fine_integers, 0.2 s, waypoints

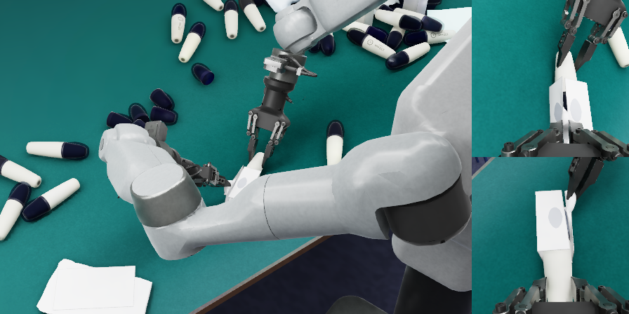R 474 -122 24, -11 57 -81, 98 20 0, 29. L 474 -11 50, -28 -66 -70, -84 -18 51, 9. Camera -189 830 1262, 42 -55 -73, -80 -60 0
47403,-12179,2388,-16492,-20202,-5365,2910,47402,-1138,5008,19466,-13163,1894,857

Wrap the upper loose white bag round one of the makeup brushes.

47396,-12174,2392,-16477,-20200,-5352,0,47509,-1150,5113,19474,-13144,1916,2138
